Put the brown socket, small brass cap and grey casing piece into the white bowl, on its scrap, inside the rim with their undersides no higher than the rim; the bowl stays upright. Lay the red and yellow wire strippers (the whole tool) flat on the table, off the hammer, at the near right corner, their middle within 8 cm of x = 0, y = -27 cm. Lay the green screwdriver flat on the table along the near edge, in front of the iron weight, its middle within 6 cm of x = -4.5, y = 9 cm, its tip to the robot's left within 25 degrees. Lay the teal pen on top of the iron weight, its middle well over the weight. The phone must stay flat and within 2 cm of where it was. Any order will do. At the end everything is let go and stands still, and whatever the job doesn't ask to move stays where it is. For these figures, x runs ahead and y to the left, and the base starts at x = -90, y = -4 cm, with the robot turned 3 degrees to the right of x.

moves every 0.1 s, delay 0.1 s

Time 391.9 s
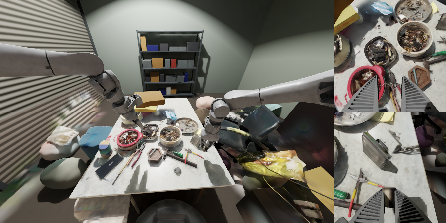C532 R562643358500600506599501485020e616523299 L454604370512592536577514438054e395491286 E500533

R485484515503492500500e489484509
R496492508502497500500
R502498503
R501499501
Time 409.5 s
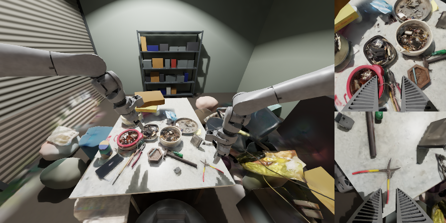C532 R575646336500600500547500588030e619513293 L456606370511593535577514437054e398491289 E500533

L537537488492506505500e540502541
L546544483491507506500e550507546
L555550476490508507500e558513547
L562554467490508506500e564520544
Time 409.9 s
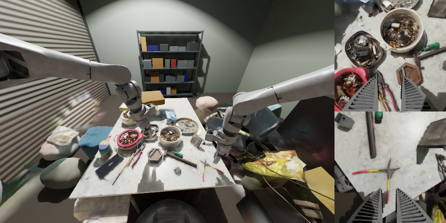C532 R575646336500600500547500588030e619513293 L470620365507597524571512430054e414492303 E500533

L566556457490509505500e566525538
L567553451490509504500e566529530
L565549446491509503500e563531522
L560543445492508502500e558530515
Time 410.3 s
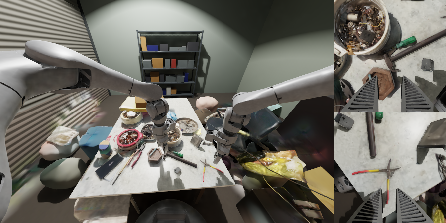C532 R575646336500600500547500588030e619512293 L495640348502599510562507422054e438501317 E500533

L552535448493507501500e549527508
L540525458495505501500e538522504
L525515473496503501500e524514502
L512507488e511507501
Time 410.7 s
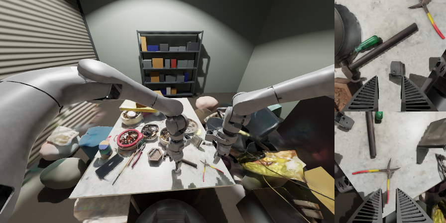C532 R575646336501600500547500588030e619512293 L512652331500600502555502417054e455510320 E500533

L504503495
L502501496
L502500497
L502500498
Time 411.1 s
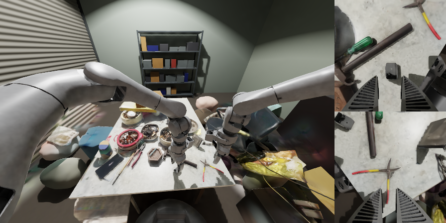C532 R575646336501600500547500588030e619512293 L513653329500600501555501416054e457511320 E500533

L501500498
hold
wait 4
L500504498500497499500
L501508497500494499500
